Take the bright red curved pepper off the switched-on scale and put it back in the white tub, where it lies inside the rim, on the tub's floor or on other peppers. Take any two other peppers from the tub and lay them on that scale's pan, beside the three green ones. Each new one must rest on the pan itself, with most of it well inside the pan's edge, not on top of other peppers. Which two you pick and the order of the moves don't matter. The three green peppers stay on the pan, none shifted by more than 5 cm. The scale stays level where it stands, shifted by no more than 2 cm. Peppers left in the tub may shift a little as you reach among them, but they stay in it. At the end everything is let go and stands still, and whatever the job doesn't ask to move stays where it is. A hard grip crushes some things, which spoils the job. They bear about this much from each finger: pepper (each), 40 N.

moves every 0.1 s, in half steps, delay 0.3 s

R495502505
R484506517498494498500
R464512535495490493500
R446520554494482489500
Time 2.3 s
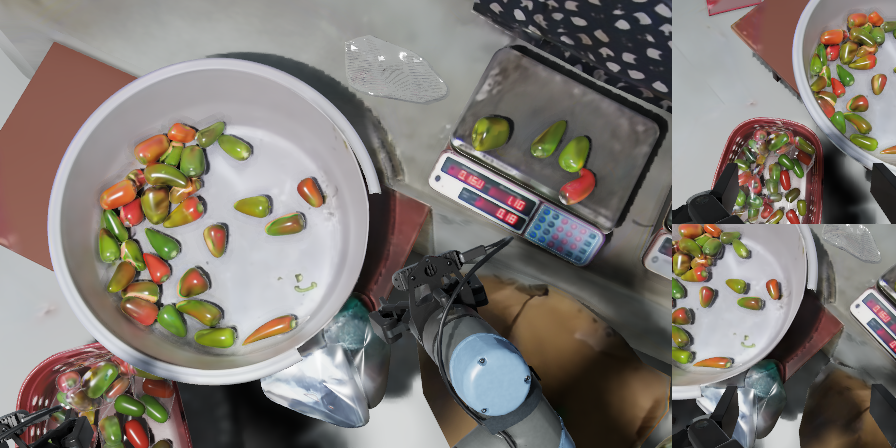C576 R527787294482588544593500538088 L402784248481587545593501536088

R427532572493478486500
R412548588491472484500
R399566599490470481500
R390586605488466481500
R384606610488464481500
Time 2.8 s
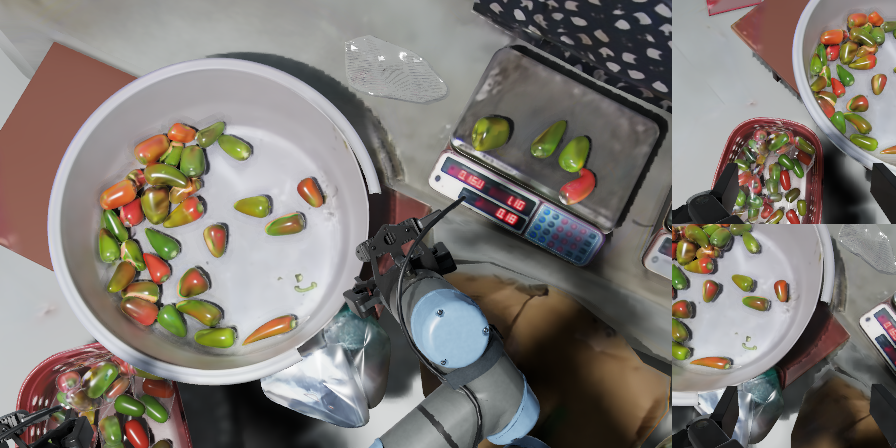C576 R512795309485592536585494553088 L402784248481587545593501536088

R382628612485462483500
R382648610485460483500
R386670602483460482500
R394684592483460484500
R405694580483462486500
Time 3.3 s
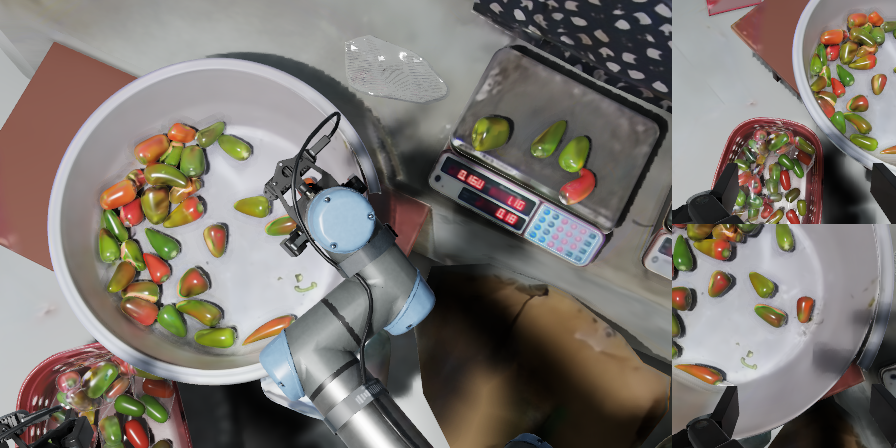C576 R489818332490597523567490574088 L402784248481587545593501536088

R418696568484462488500
R431694555486466489500
R442684541486468491500
R455666529487474493500
R467638520489478494500
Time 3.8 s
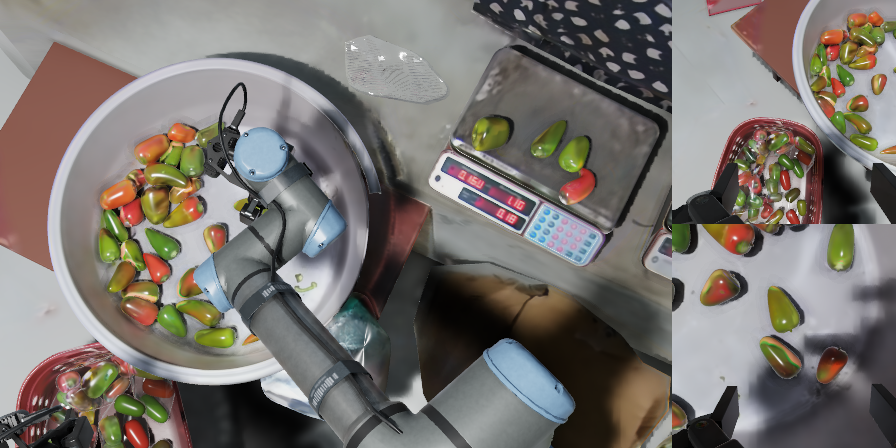C576 R467866351497600507538495592088 L402784248481587545593501536088

R479606512493484496500
R487564505497490497500
R493530503
R498508502
hold
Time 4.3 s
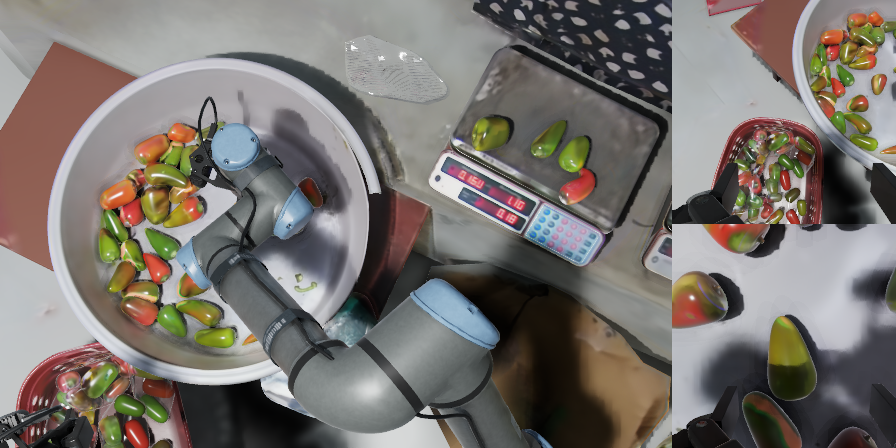C576 R461891354500600500525500597088 L402784248481587545593501536088

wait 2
R497524497500492500500
R496564489500476500500
R497582485500470500500
R501554488498480500500
R501518496500494500500
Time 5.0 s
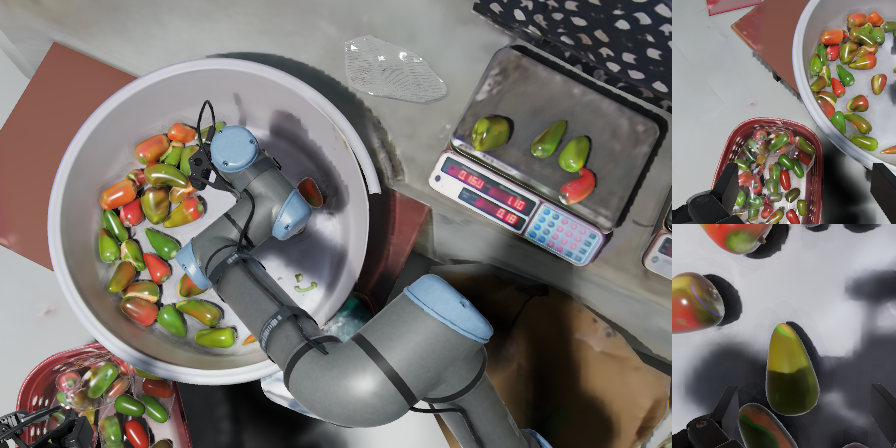C576 R460896354500600500520500598088 L402784248481587545593501536088

hold
hold
hold
hold
R500500500498500500460
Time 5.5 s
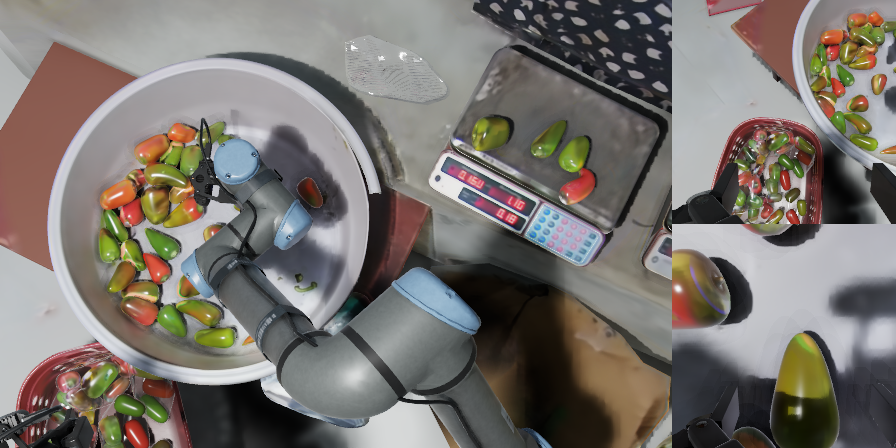C576 R460903352500600500511500599088 L402784248481587545593501536088

R500500500498500500460
R500498500500500500460
R500500500500500500460
R500500500500500500460
R498498502500500500460
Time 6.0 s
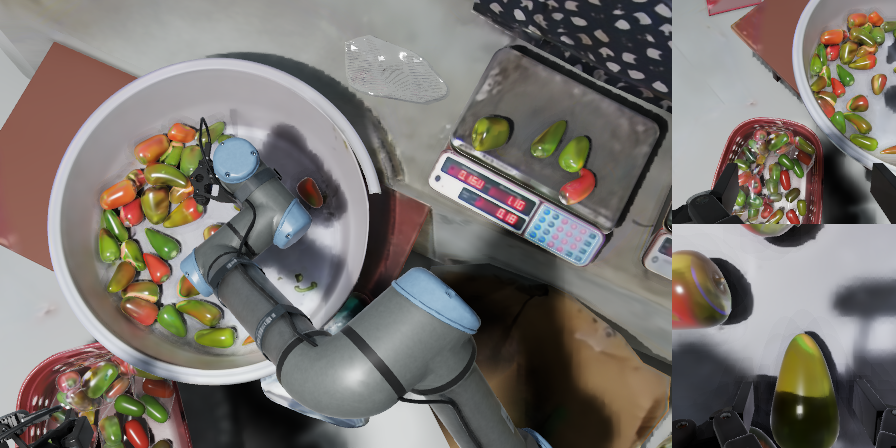C576 R460903352500600500511500599050 L402784248481587545593501536088

R500500500500500500460
R500500500500500500460
R500500500500500500460
hold
hold
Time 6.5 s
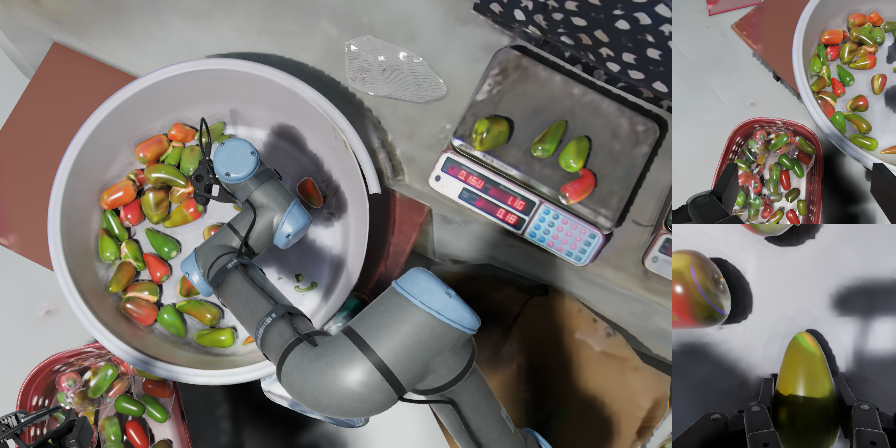C576 R460903352500600500511500599042 L402784248481587545593501536088

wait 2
R500476500
R500450500
R505408503500516500490
R511386506500532500490
R532378515500544500490
R544384522500544500490
R562392527500544502490
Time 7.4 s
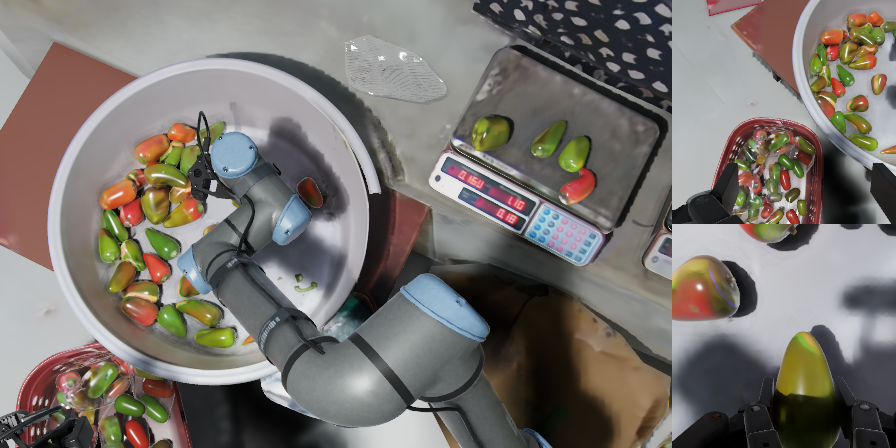C576 R461890352501600499520500598042 L402784248481587545593501536088

R567396531502544502490
R577402533502544500490
R580406536500544500490
R584412538500544500490
R586414539500544500490
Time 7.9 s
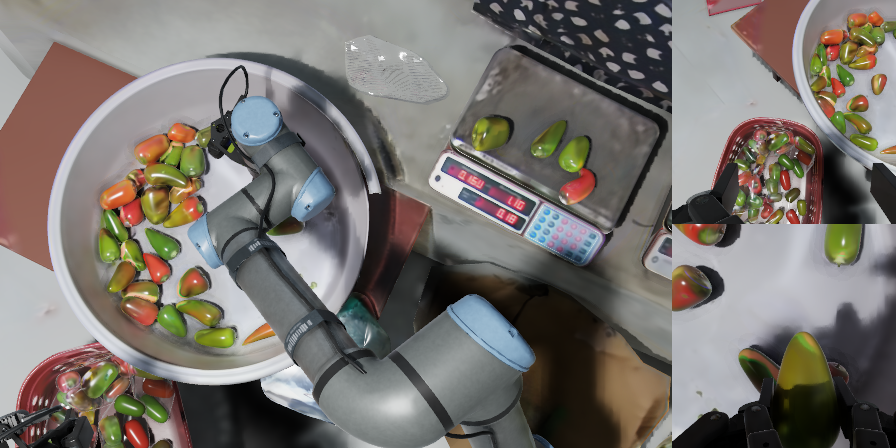C576 R475866358500600500552500585042 L402784248481587545593501536088

R588416539502544500490
R592418540500544500490
R594422540500544500490
R594424540500544500490
R560452525502528500490
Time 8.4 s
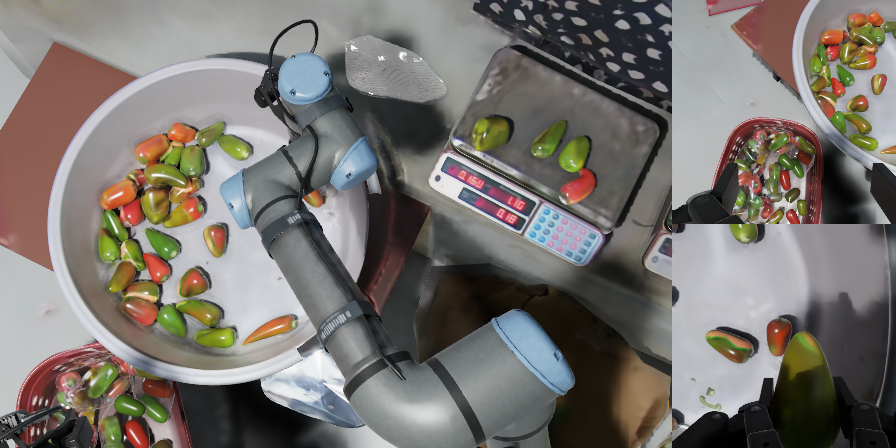C576 R494847367500600500578500562042 L402784248481587545593501536088

R526478512502512500490
hold
hold
hold
R526510522500508500490
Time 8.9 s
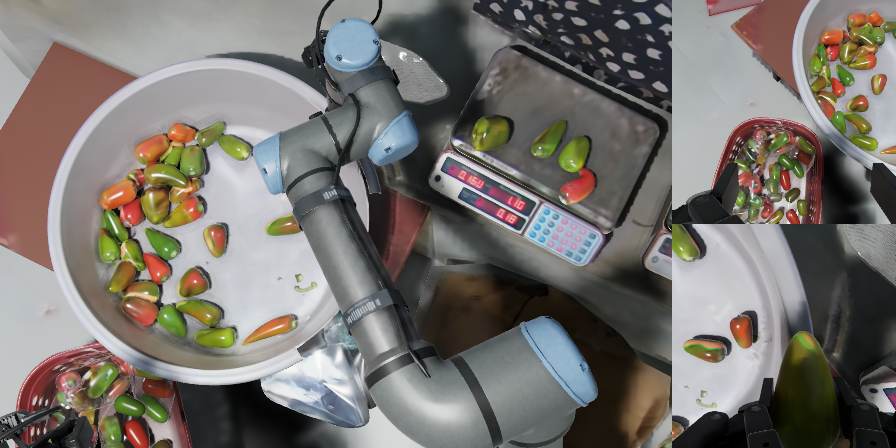C576 R506838372500600500589500546042 L402784248481587545593501536088

R599542574500530500490
R702590635500560500490
R664574604500548500490
R711594604500558500490
R754614593500566500490
R728602579500558500490
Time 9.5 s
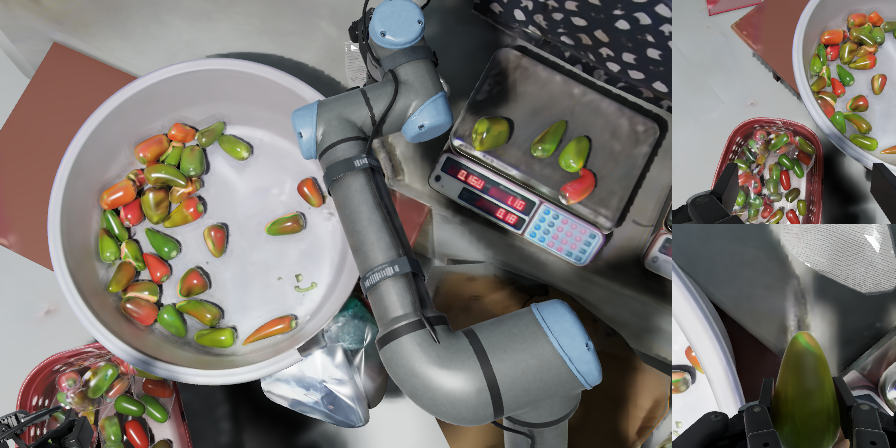C576 R533849389500600500598500521042 L402784248481587545593501536088

R691588545500546500490
R632560524500530500490
R614550520500526500490
R528514504
hold
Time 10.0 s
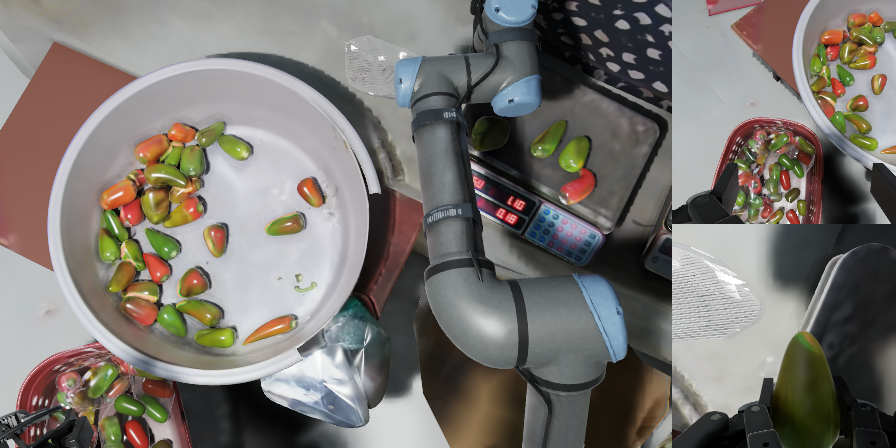C576 R579870404500600500598500480042 L402784248481587545593501536088

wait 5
R500502500
R500504500
R500506500
R500508500
R500508498
R500508498
R500508498
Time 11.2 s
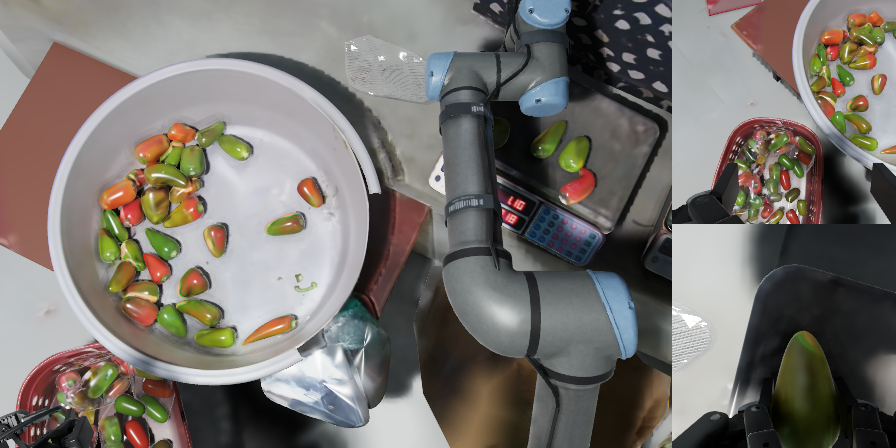C576 R581871404500600500598500479042 L402784248481587545593501536088

R500506498
R500508498
R500506498
hold
R500500500
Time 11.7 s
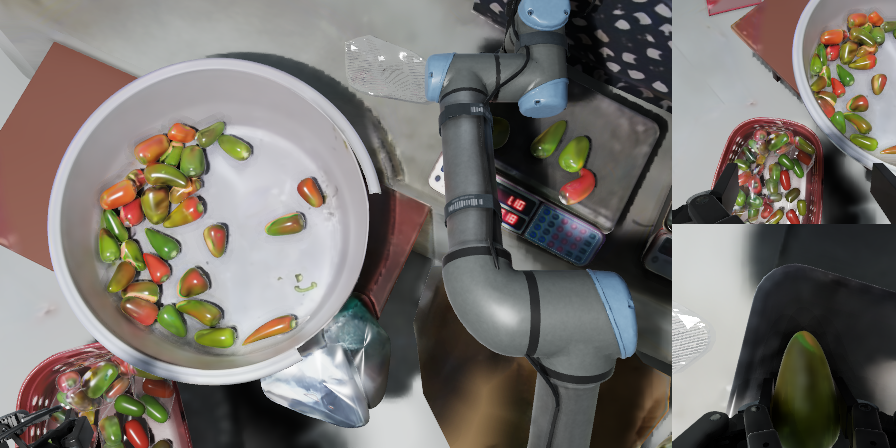C576 R581873404500600500598500479042 L402784248481587545593501536088

hold
R500498500
hold
hold
R500496500500500500534
R500492500500500500534
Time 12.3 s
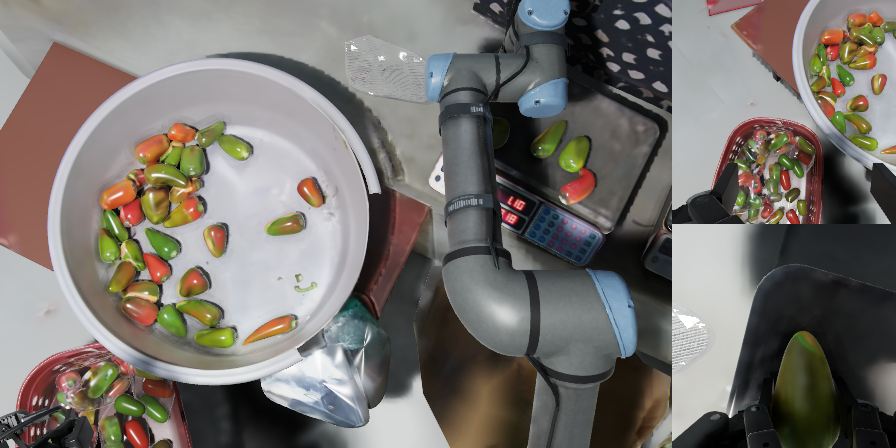C576 R581873405500600500598500479042 L402784248481587545593501536088

R500488500500500500534
R500484500500500500525
R500470500500500500513
R500456500
R510434484502512500500
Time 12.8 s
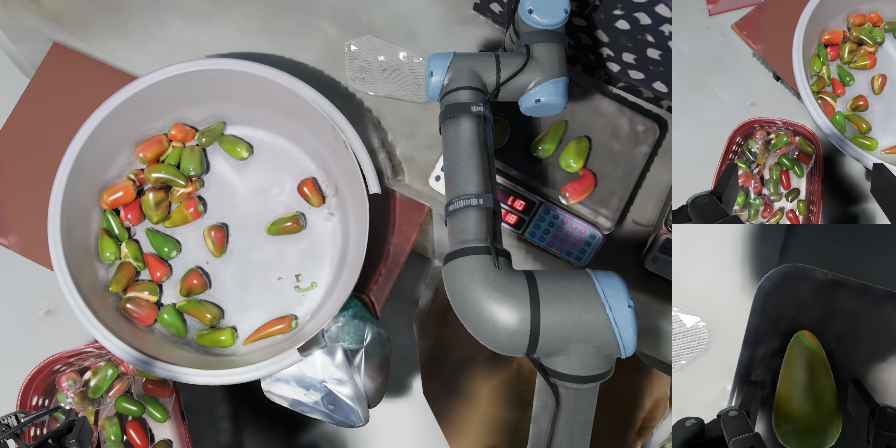C576 R581871404500600499598500479076 L402784248481587545593501536088

R520422465502522500500
R531422443500530500500
R535432434500530500500
R524458454500520500500
R512478480502508500500
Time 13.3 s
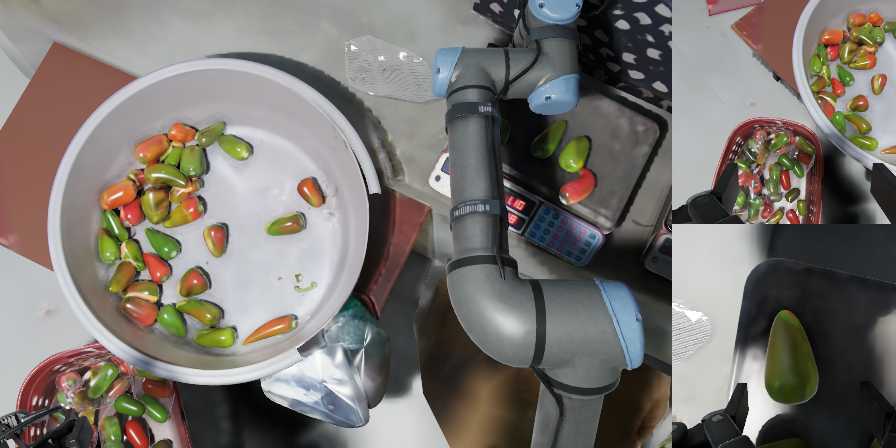C576 R585858398500600500594500466076 L402784248481587545593501536088

R500496500
hold
hold
R500494500
R500496500
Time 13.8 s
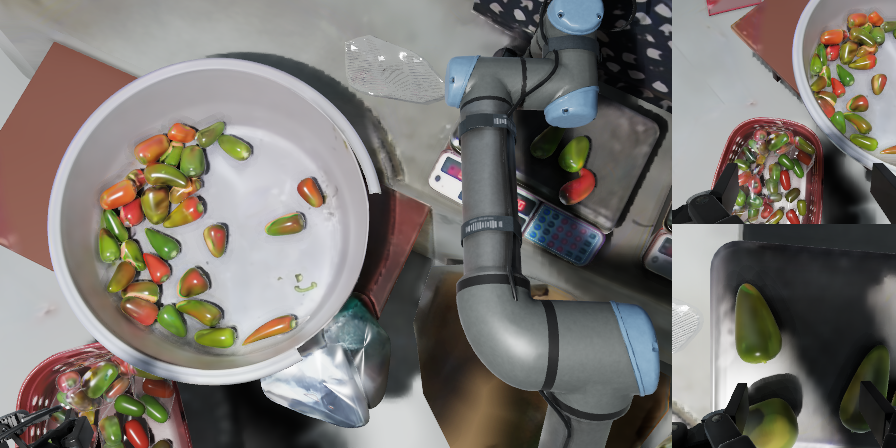C576 R587854393500600500592500460076 L402784248481587545593501536088

hold
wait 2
R508502491500502500500
R526506467500506500500
R551514431500510500500
R571520397500514500500
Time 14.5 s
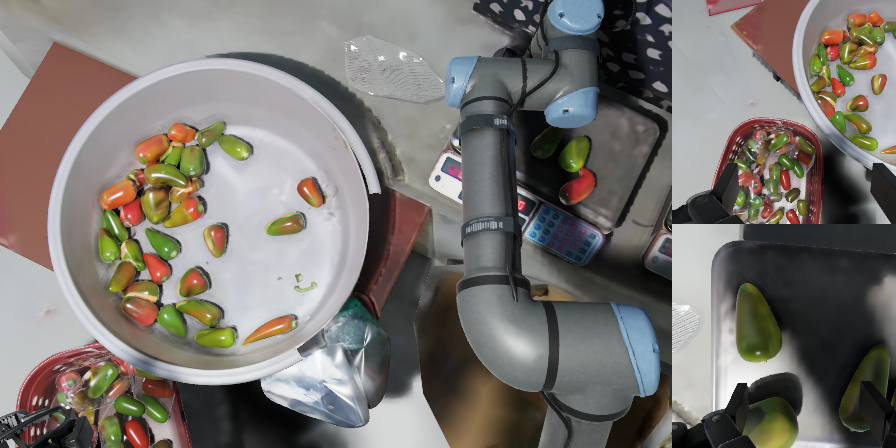C576 R587854393500600500592500460076 L402784248481587545593501536088

R580526372500518500500
R577528359498520500500
R567530361498518500500
R550526382500514500500
R531518421500508498500
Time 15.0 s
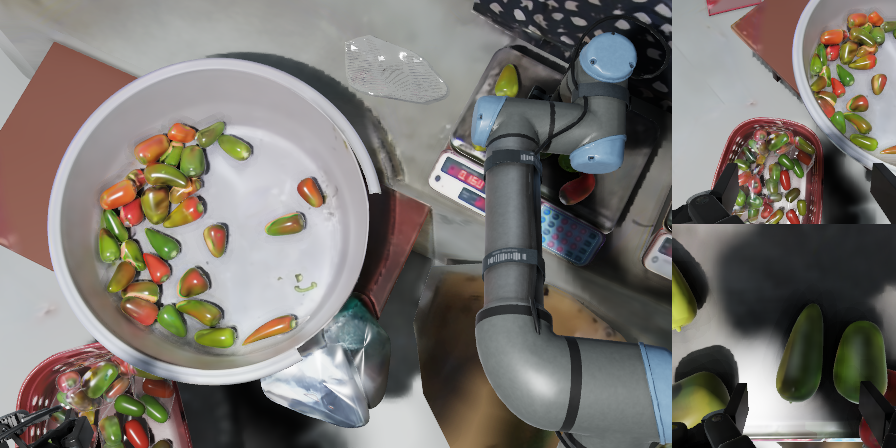C576 R602858370500600500587500450076 L402784248481587545593501536088

R513508466
R504502493
hold
hold
hold
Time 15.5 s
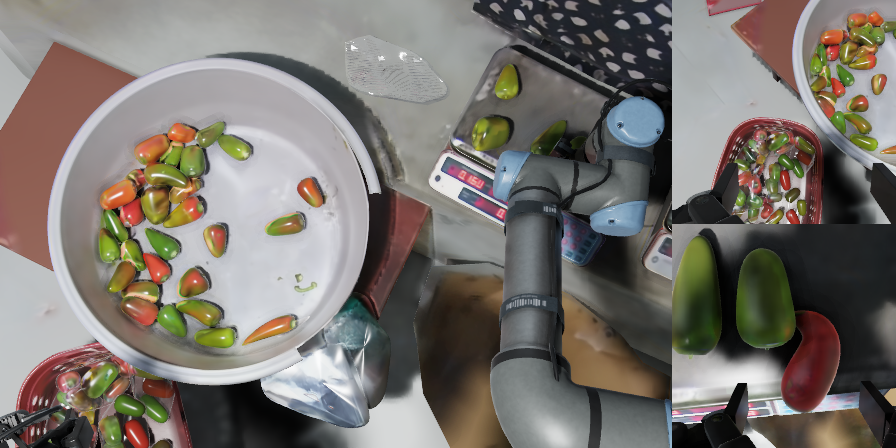C576 R609862354500600500583500445076 L402784248481587545593501536088

R503508497500506500500
R505514495500512502500
R508520493500516502500
R508520493500514502500
R506520493500512500500
R504518493500510500500
R503516495500510500500
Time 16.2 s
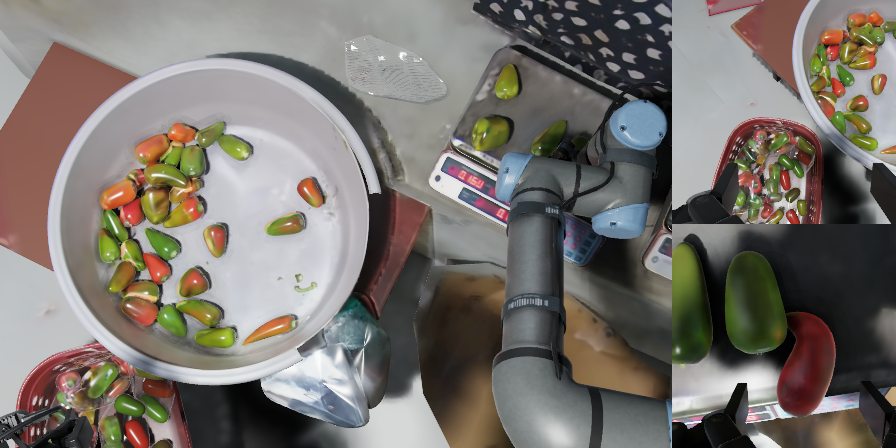C576 R610864353500600500578500437076 L402784248481587545593501536088

R503514497
R502514498
R500514498
R500514498
R500514498
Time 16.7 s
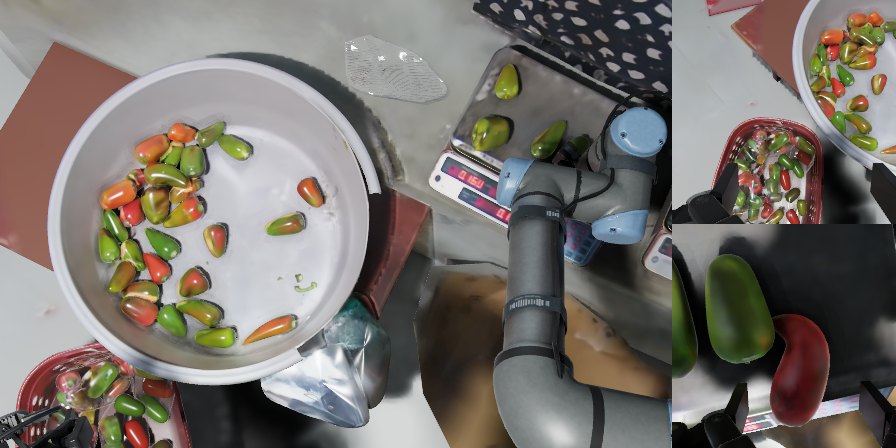C576 R611867352500600500575500433076 L402784248481587545593501536088

R500512498
R500512498
R498510498
R498510498
R498510498
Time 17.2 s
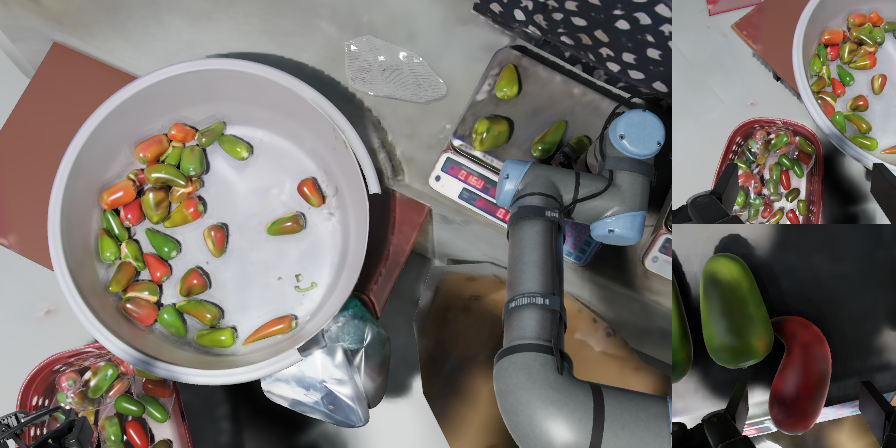C576 R611868352500600500575500433076 L402784248481587545593501536088

R500510500
R500510500
R500510500
R500508500
R498510498
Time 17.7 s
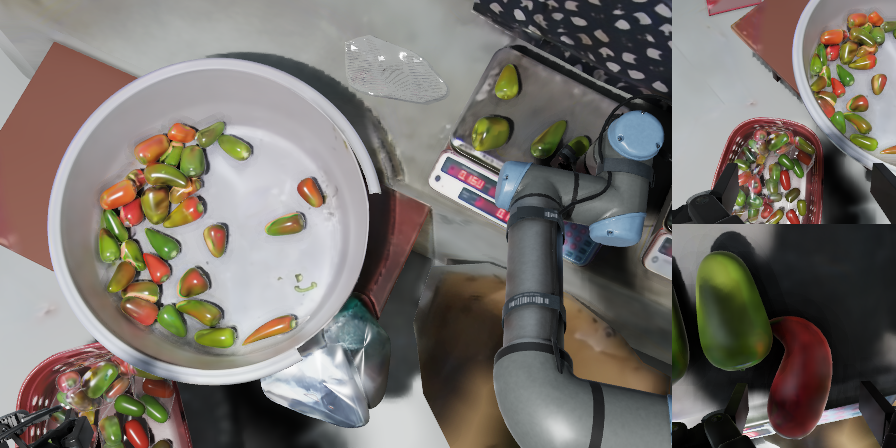C576 R611870352500600500575500433076 L402784248481587545593501536088

R498510498
R498510498
R500508500
R500506500
R500504500
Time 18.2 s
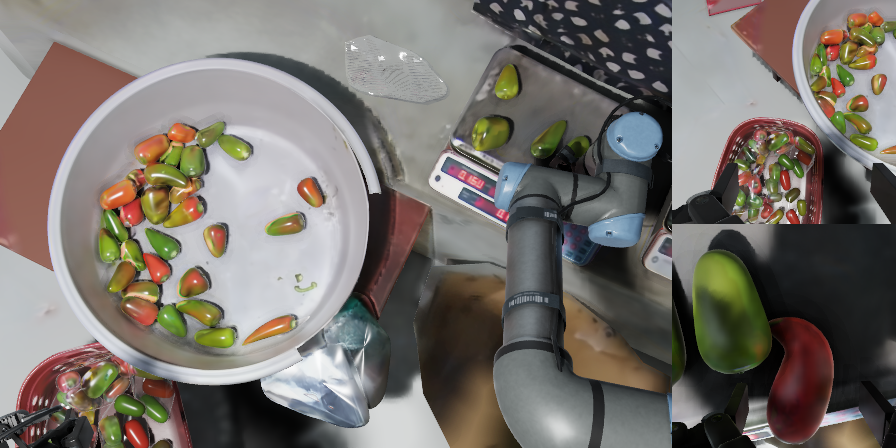C576 R611871352500600500575500433076 L402784248481587545593501536088

hold
hold
R500502500500498500460
R500502500500498500460
R500500500500500500460
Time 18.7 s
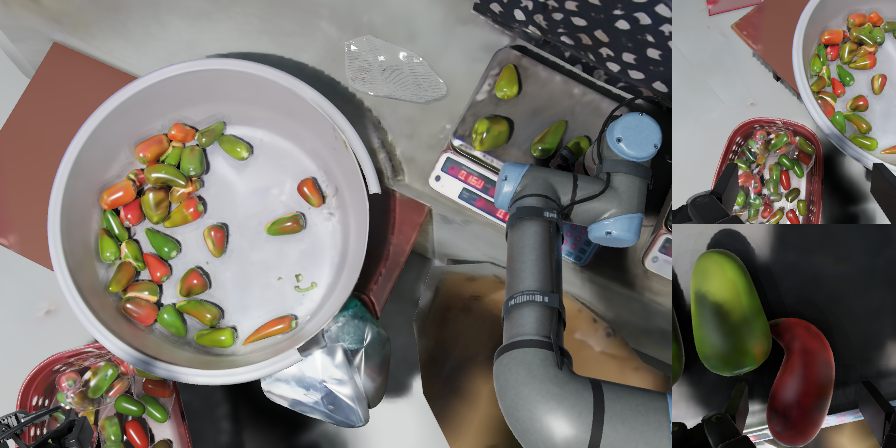C576 R611872352500600500575500433076 L402784248481587545593501536088

R500500500500500500460
R500500500500500500460
R500500500500500500460
R500500500500500500460
hold
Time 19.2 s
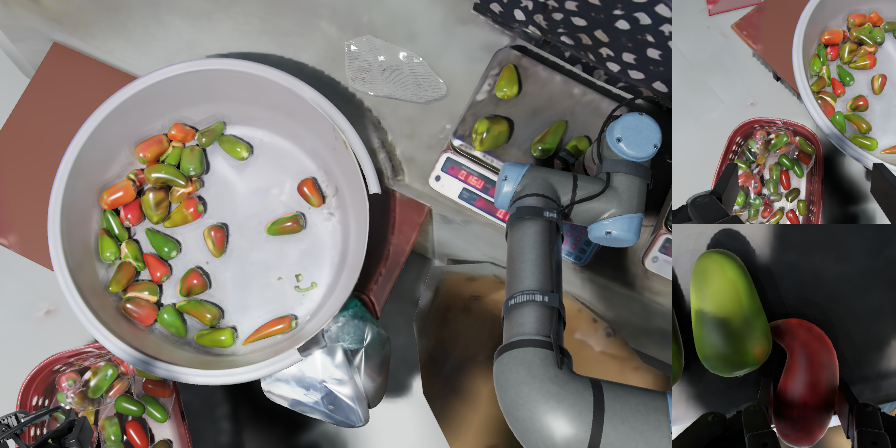C576 R611872352500600500575500434044 L402784248481587545593501536088

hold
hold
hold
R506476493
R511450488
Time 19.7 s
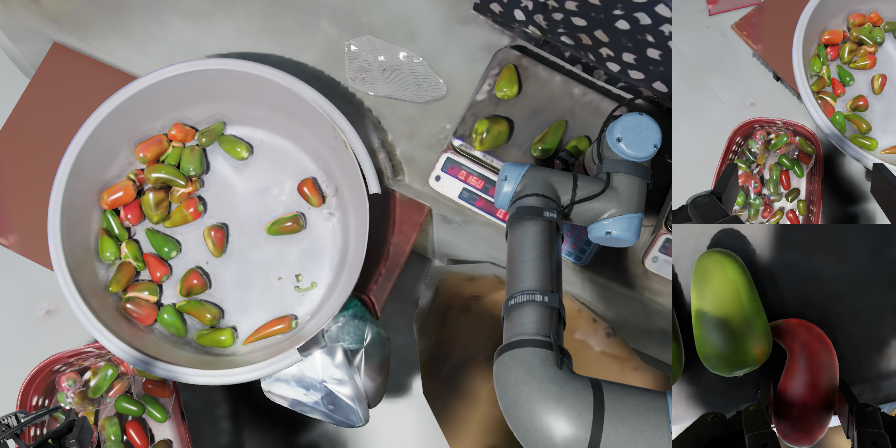C576 R611872352500600500575500434044 L402784248481587545593501536088

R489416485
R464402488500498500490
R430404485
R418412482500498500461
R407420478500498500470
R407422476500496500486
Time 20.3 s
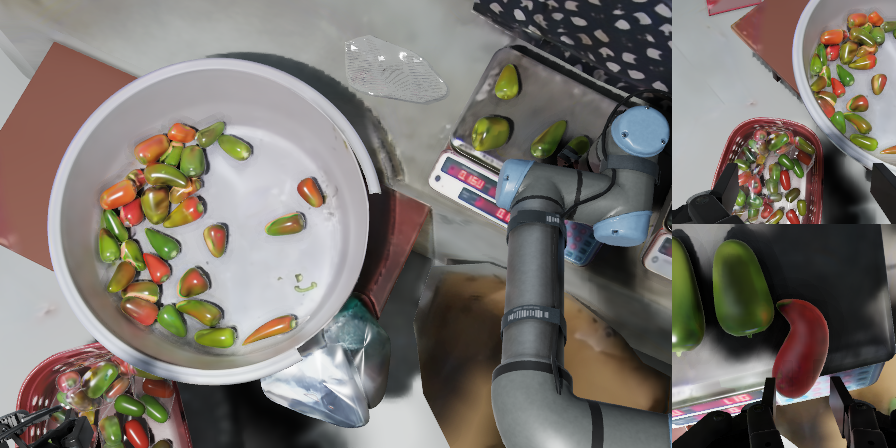C576 R606856349500600499576500435030 L402784248481587545593501536088

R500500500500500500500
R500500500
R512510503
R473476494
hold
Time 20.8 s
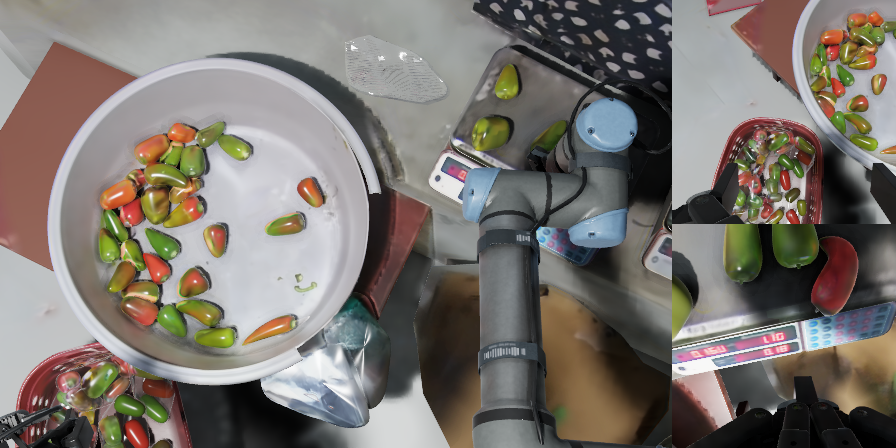C576 R597848347500600499576500435000 L402784248481587545593501536088

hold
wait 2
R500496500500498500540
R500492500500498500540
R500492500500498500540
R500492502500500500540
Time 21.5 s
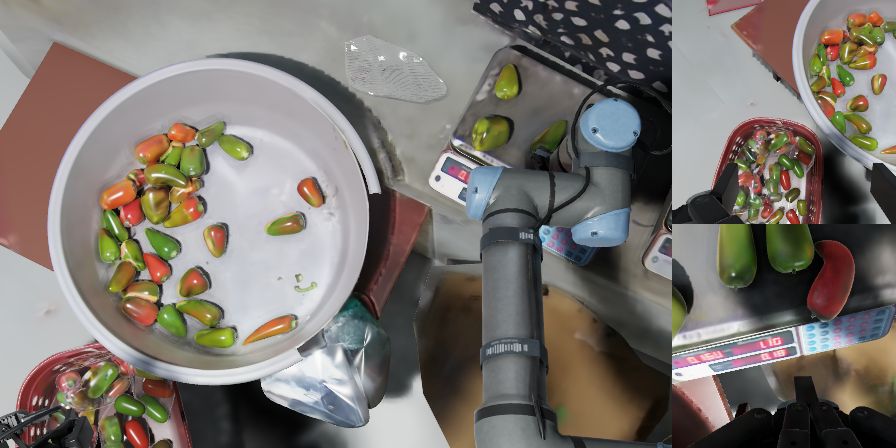C576 R593845346500600499576500435002 L402784248481587545593501536088

R500496502500500500540
R500496502502500500531
R500498502502500500519
R500498502500500500506
hold
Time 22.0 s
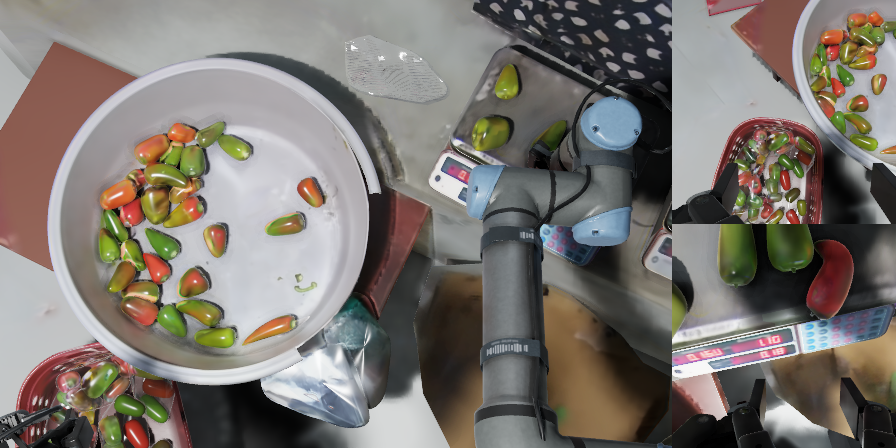C576 R593844346500600499576500436066 L402784248481587545593501536088

hold
hold
R535540518
R601612542502502498500
R631640546
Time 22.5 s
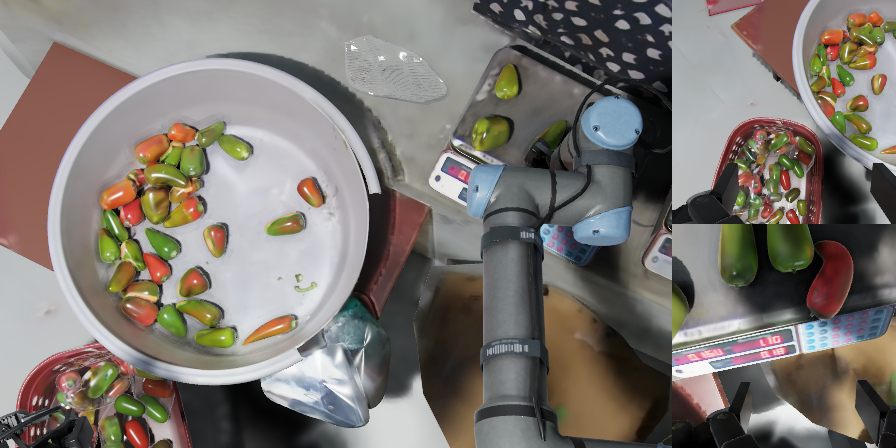C576 R594844347500600499577500436072 L402784248481587545593501536088

R586592527
R527526508
hold
hold
hold
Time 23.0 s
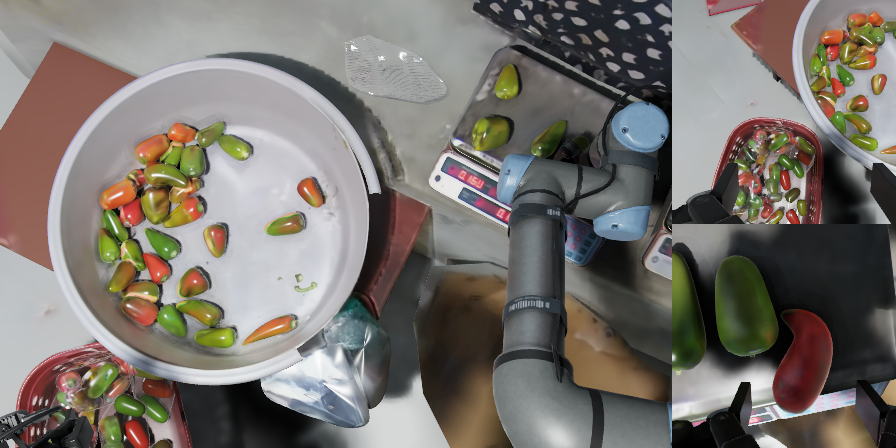C576 R611863353500600500576500435072 L402784248481587545593501536088

hold
R500502498500504500492
R500504498500506500492
R500506498500508500493
R500506498500506500500
R501506496498506500500
R501508496498506500500
R501508496498506502500
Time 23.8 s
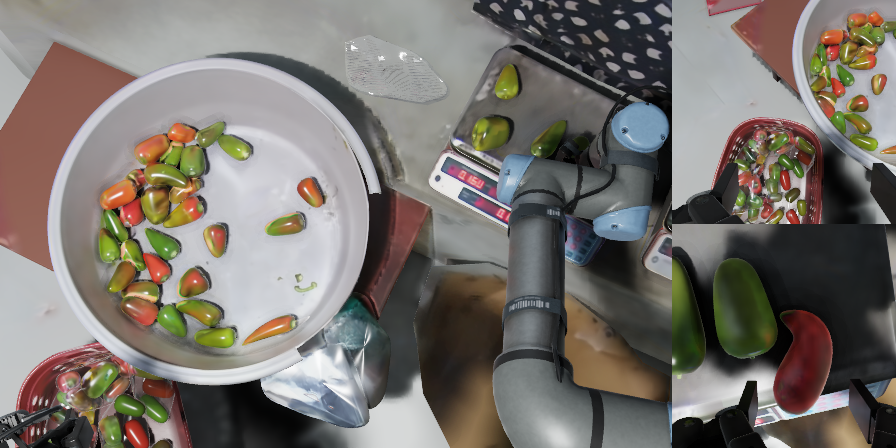C576 R611863353500600500573500432064 L402784248481587545593501536088

R500508498500506502500
R499508496500506500500
R501506496
R501506496500504500500
R500504500500504500500
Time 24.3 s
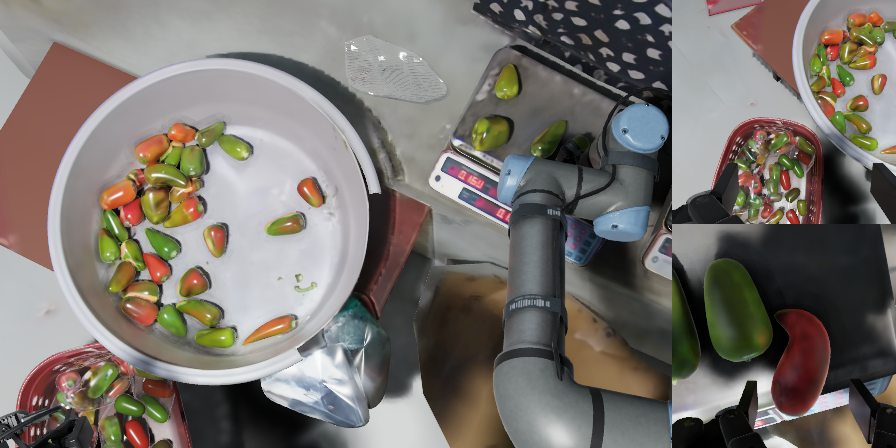C576 R611864352500600500570500429064 L402784248481587545593501536088

R500506500500506500500
R500508498
R500508498500504502500
R500508498500504502500
R500508498500506500500
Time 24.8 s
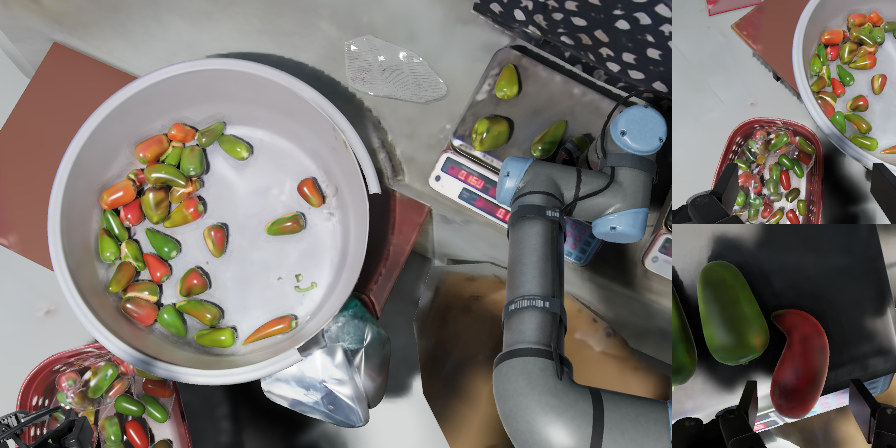C576 R611865352500600500568499426064 L402784248481587545593501536088

R500508498
R498508498500504500500
R498506500500504502500
R498508498
R500510498500504500500
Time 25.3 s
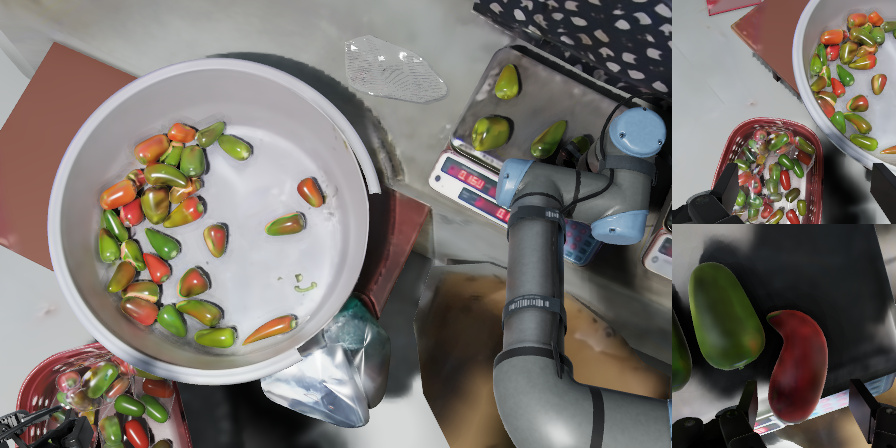C576 R611867352500600500565500424064 L402784248481587545593501536088

R500508498500504500500
R500508498500506500500
R500506498
R500508498
R500508498
